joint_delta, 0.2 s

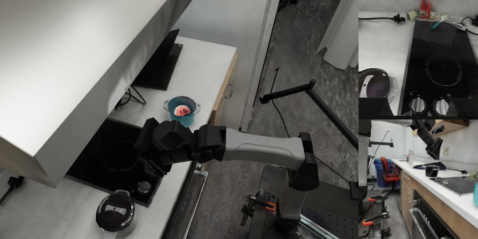R joints 30 98 101 -41 9 4, 411 210 155, 75 25 -61, 35 -94 4, 26. Camera 68 515 883, 40 -52 -75, -79 -61 0

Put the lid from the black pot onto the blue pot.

R548522528463547531499
